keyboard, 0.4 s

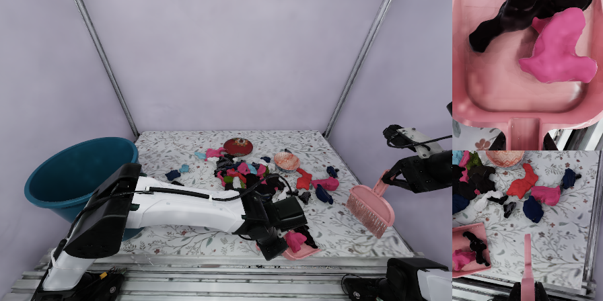R 388 309 258, -10 87 48, 98 0 19, 8. L 130 535 207, 34 93 15, 38 0 -92, 26. Camera 579, -1 64 77, 100 1 0

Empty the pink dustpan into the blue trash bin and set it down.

R> a4 f2 w17 i3 q12 x8 L> a6 r31 s2 i3 l7 x26
